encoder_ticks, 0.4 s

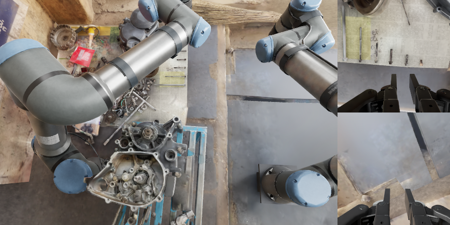R joints -70 -105 -106 -60 90 -224, 559 -335 122, 0 0 -100, -89 45 0, 22. L joints 48 -62 76 -104 -90 -138, 595 46 193, 0 0 -100, 100 10 1, 19. Camera 44 44 989, 25 4 -97, 5 -100 -3
1253,857,847,1368,3071,-502,22,2594,1338,2915,869,1029,474,19

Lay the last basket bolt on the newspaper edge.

done
